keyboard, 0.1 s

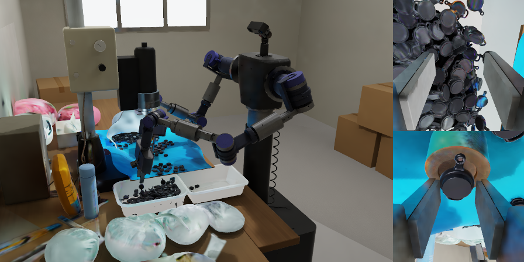R -266 790 1863, -11 80 -59, 98 1 -17, 25. L -267 790 1516, -20 96 17, -39 -24 89, 36. Camera 930, 0 34 94, 100 0 0

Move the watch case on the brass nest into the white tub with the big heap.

R> a1 z15 L> x2
